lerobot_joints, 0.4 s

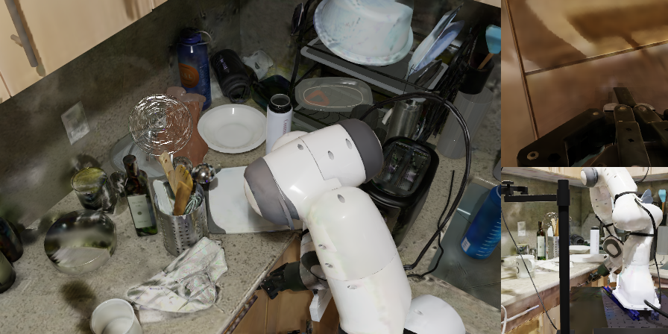R joints 39 38 -24 -147 119 118 -151, 357 201 50, 18 72 -67, -83 48 30, 0. Camera -274 239 1206, 68 -1 -73, -2 -100 0
{"j1.pos": 39.4, "j2.pos": 37.7, "j3.pos": -24.4, "j4.pos": -147.4, "j5.pos": 119.2, "j6.pos": 117.8, "j7.pos": -150.6, "grip.pos": 0}

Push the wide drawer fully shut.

{"j1.pos": 40.3, "j2.pos": 38.3, "j3.pos": -24.9, "j4.pos": -147.0, "j5.pos": 119.9, "j6.pos": 117.7, "j7.pos": -151.2, "grip.pos": 0}
